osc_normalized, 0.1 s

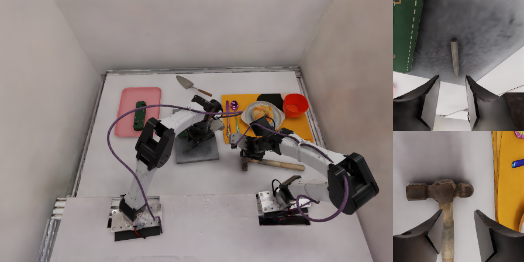R 209 -207 62, 24 31 -92, 95 -25 17, 43. L 288 44 64, -2 7 -100, -91 -42 -1, 37. Camera -148 63 954, 49 -4 -87, -11 -99 -2

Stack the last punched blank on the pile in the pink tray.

[0.000, -0.028, 0.066, 0.000, 0.000, 0.000, 0.06, 0.041, -0.012, 0.009, -0.093, -0.019, -0.069, -0.08]
